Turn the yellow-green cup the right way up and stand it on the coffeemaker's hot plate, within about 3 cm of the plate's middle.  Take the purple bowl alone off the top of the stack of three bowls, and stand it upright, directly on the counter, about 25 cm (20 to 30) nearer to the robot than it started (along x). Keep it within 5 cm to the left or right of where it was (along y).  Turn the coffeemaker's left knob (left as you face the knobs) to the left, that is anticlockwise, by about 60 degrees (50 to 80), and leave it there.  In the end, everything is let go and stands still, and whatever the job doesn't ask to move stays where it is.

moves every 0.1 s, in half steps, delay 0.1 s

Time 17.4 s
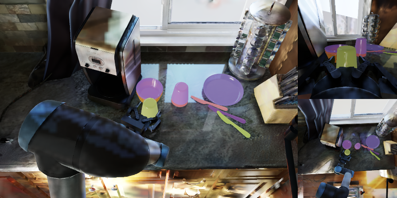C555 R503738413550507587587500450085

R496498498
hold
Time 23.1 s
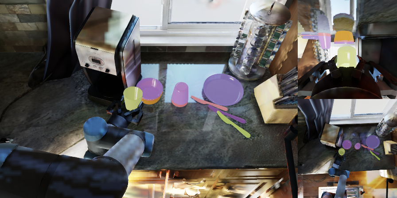C555 R477719411541508591409500541066

R355484491500484500490
R411490492500490500490
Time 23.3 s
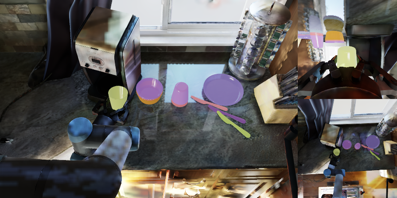C555 R465718410536508593407500536066

R452494495
R476496498
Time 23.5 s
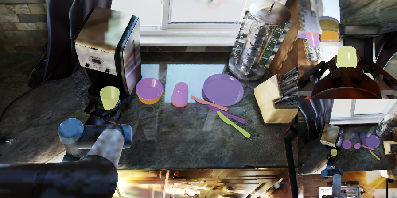C555 R460717409535508593406500535066

R488498501
R492498501
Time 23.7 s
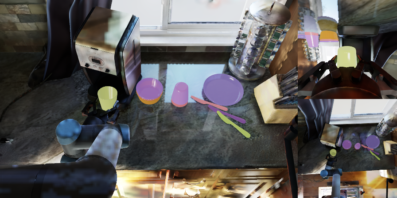C555 R459717409534508594406500534066

R496498502
hold
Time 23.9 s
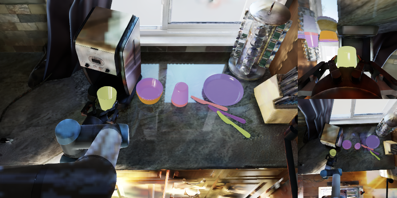C555 R459717409534508594406500534066

hold
hold
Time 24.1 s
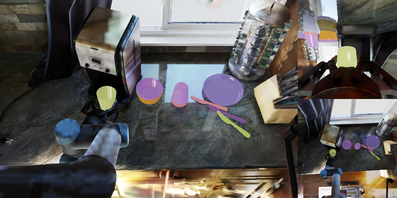C555 R459717410534508594406500534066

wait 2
R501504522
R501514576
R499532644
R499554702
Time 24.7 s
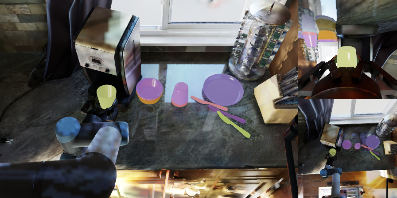C555 R459717414534508594406500534066

R500572726
R503572700
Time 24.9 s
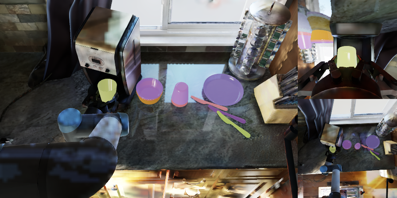C555 R458721427534508594406500534066

R503556642
R504538588
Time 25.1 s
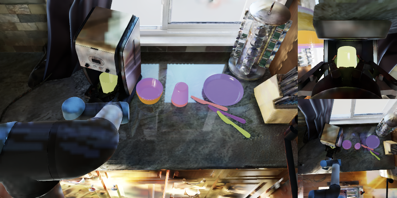C555 R458725439534508594406500534066

R503522546
R503512522
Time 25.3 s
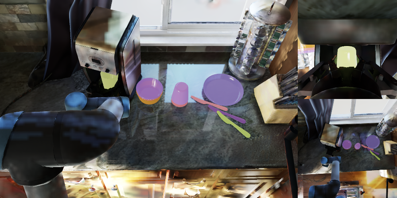C555 R458727444534508594406500534066

R503506510
R504504506
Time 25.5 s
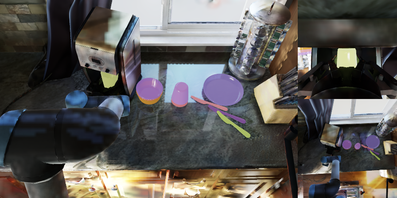C555 R458727445534508594406500534066

R504502502
R502502500
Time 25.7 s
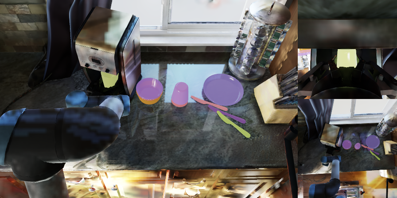C555 R458728445534508594406500534066

hold
hold
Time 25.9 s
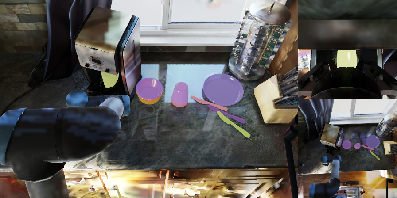C555 R459728445534508594406500534066

hold
R500502498500500500519
R500504498500500500519
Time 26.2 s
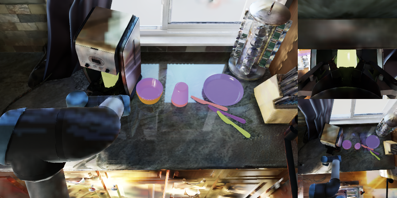C555 R459728445534508594406500534066

R500504498500500500519
R500504498500500500519
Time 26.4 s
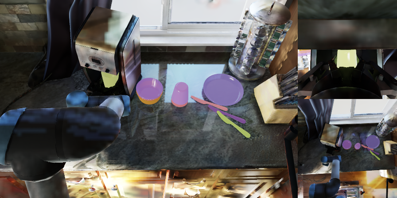C555 R459728445534508594406500534066

R500502500500500500519
R500502500500500500506
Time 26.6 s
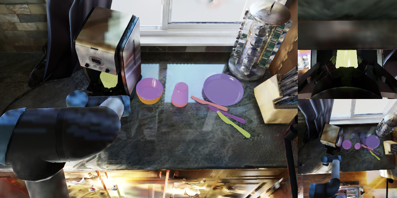C555 R459728445534508594406500534085

hold
hold
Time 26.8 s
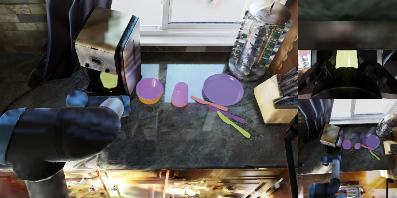C555 R459728445534508594406500534085

hold
R500500496496498498500
R499500486490492495500
R498500468479484489500
R494498444469474482500
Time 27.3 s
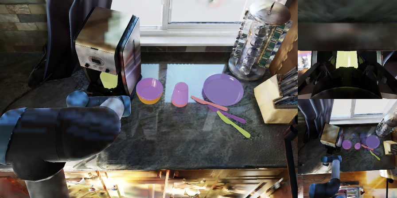C555 R459729444533510594405502533085

R487498417460464476500
R477500385452452473500
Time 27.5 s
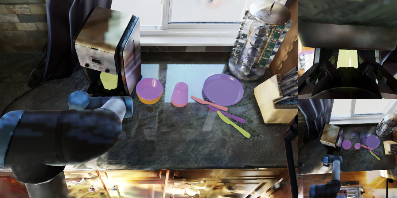C555 R458729442529514595404506528085

R462504352446442473500
R446506321444434476500
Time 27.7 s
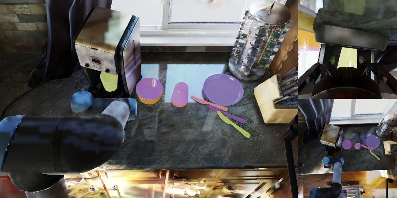C555 R457729436521522595403514519085

R429506294445428481500
R411502275449426487500
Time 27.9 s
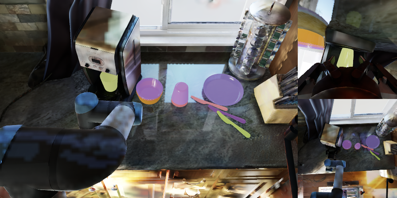C555 R454730423507535593403522499085

R399496266456426495500
R389488267464430502500
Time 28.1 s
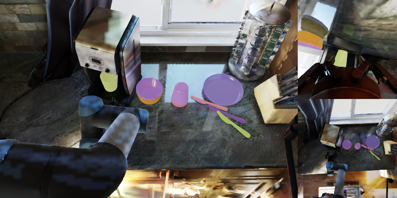C555 R449731409494546589405524481085

R388480281472436508500
R393474304481444513500
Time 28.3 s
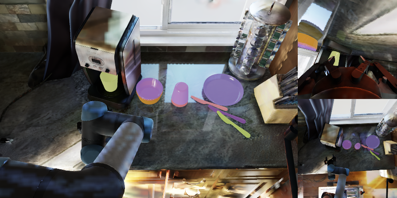C555 R444730399484551585407522469085

R405472338487454513500
R428476380491466513500
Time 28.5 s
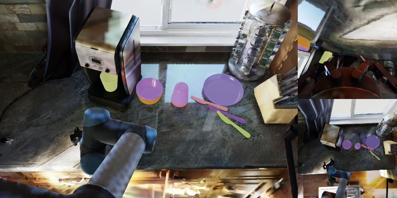C555 R436729384470555578412517455085

R453482423495478508500
R471488456498488504500
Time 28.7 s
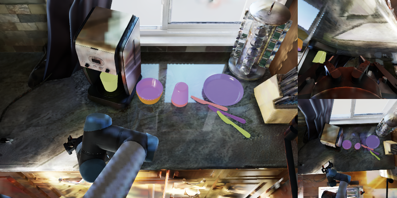C555 R431727377464555575415514449085

R484492477500494502500
R493494490
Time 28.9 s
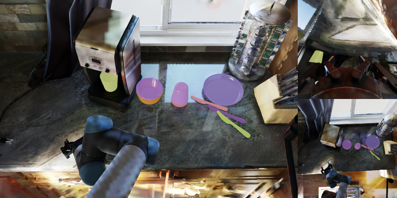C555 R430727375462555574416513447085

R496496494
R498496498
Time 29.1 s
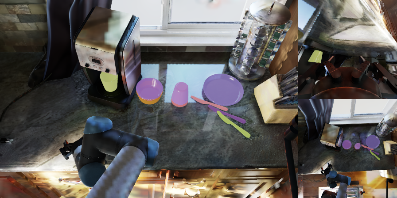C555 R430727374461555574417513447085

hold
hold
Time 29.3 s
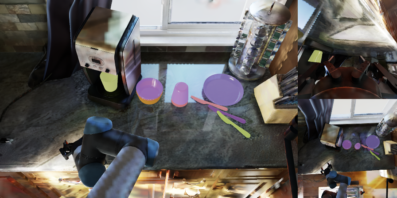C555 R430727374461555574417513446085

hold
hold
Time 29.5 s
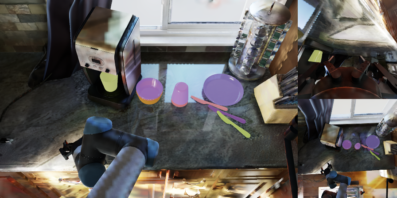C555 R430726374461555574417513446085

hold
R506500508498500498500
R524498525497500490500
R549494553493498478500
R581490583490496465500
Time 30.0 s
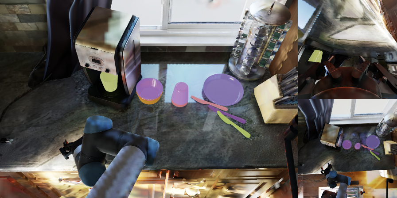C555 R431726376462556574417515446085

R613490613485492451500
R645492635478486439500
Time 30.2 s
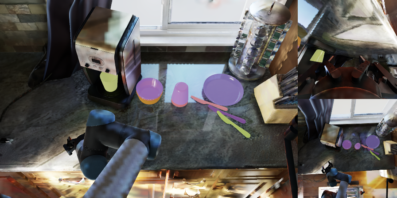C555 R434726379465560572418518445085

R670496647472480432500
R690502652465472426500
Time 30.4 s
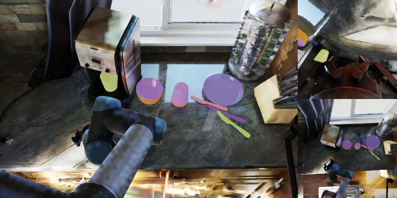C555 R445725389473568568424528442085

R704510647459464422500
R709518637455458425500
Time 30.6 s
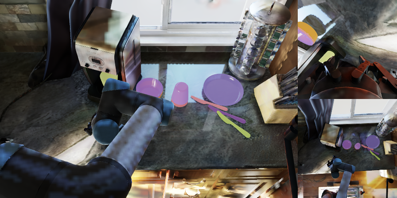C555 R456725399481577561432535435085

R708524621451452427500
R699528604450450435500
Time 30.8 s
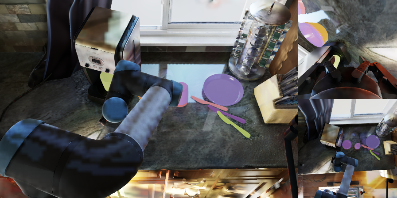C555 R469726407489584552444538426085

R682528583448450443500
R660528564453454453500
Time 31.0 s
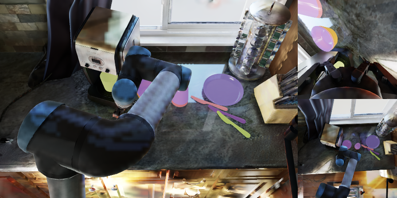C555 R480727413496591542458537417085

R631526548460460463500
R598520532468470474500
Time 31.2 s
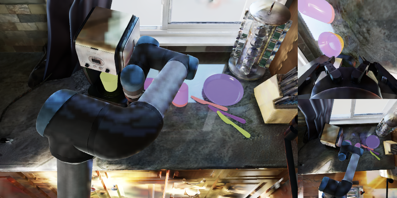C555 R490729417501594533469532410085

R563516520479480483500
R539510510487488491500
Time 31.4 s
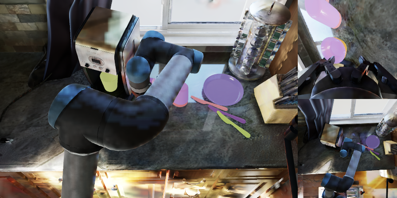C555 R495730419504596527476527407085

R520508505494494496500
R512506503
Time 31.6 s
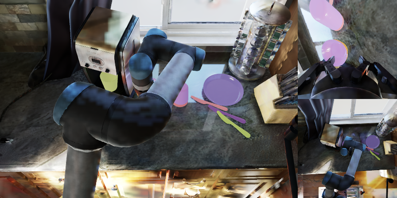C555 R497730419505597525479526406085

R508504501
R506504502
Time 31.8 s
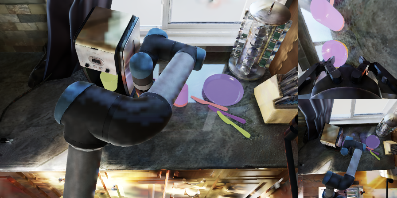C555 R497730419505597525479525406085

R504504500
hold
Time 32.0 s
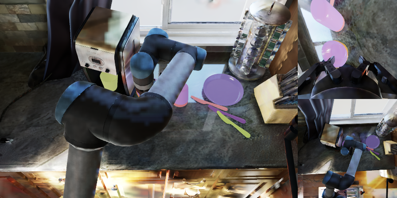C555 R497730419505597525479525405085

hold
hold
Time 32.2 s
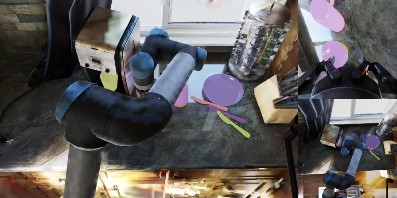C555 R498730419505597525479525405085

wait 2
R500502500500500500460
R500504500500502500460
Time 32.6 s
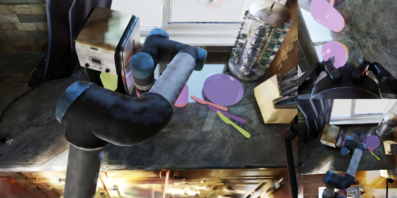C555 R498731419505597525479525405085

R502504500500502500460
R502504500
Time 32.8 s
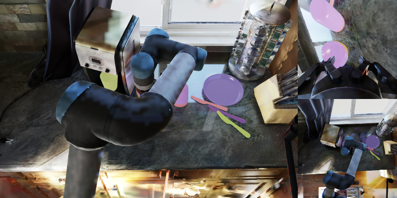C555 R498731419505597525479525406076

R500504500500500500460
R500502500500500500460
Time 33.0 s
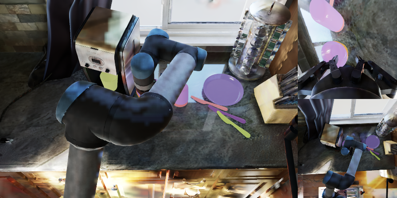C555 R498731419505597525479525406055

R500502500500498500460
R500502500500498500460
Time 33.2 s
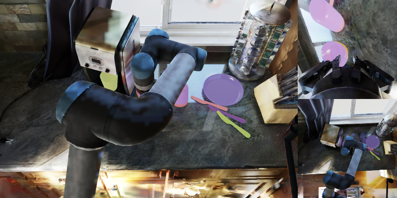C555 R498731419505597525479525406040

R500502500500500500460
R500500500500500500472
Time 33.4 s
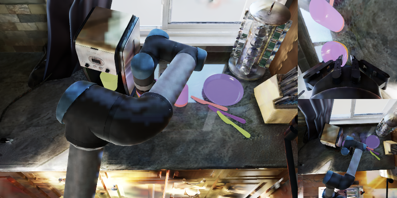C555 R498731419505597525479525406015

R500500500500500500485
R500500500500500500494
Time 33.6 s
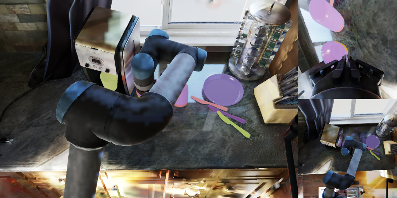C555 R498731419505597525479525406003

hold
hold
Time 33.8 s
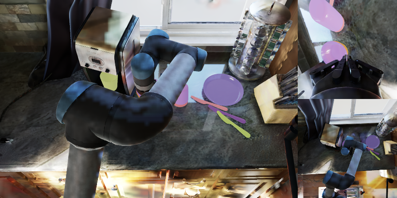C555 R498731419505597525479525405003

R500468502
R502400504
R500332502
R500312498
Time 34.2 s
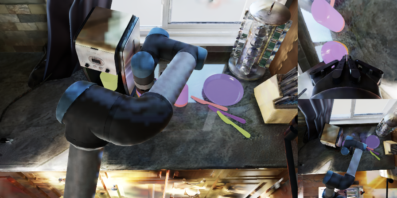C555 R498726420505597524479525405003

R498344498
R498392496
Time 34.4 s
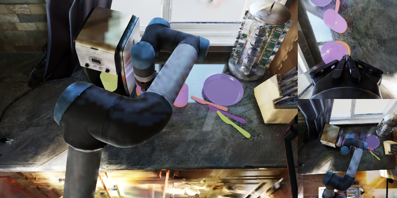C555 R498714420505597524479525405003

R498436496
R500464498
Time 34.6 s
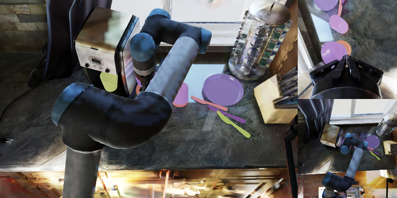C555 R498709419505597524479524405003

R500478498
R500484500
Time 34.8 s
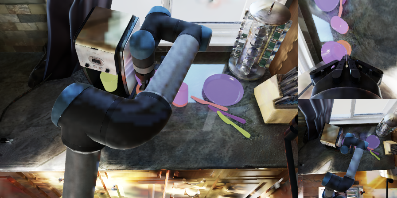C555 R498708419505597524479524405003

R500488500
R500492500
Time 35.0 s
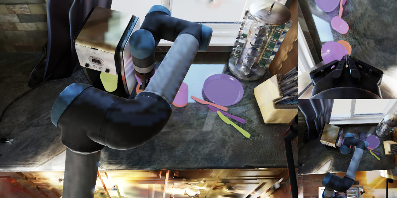C555 R498707419505597524479525405003

R500496500
hold
